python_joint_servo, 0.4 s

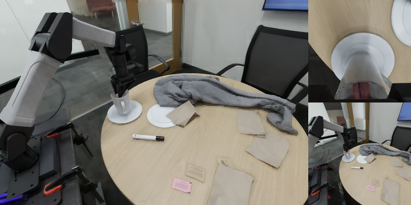R joints 29 141 113 -65 0 19, 357 218 121, -4 -1 -100, 18 -98 1, 31. Camera 239 -413 535, 35 70 -62, 86 -50 -8
arm.servo_j([0.512, 2.462, 1.977, -1.131, -0.007, 0.334])
arm.gripper.move(0.031)

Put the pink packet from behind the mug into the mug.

arm.servo_j([0.512, 2.462, 1.952, -1.106, -0.003, 0.333])
arm.gripper.move(0.029)
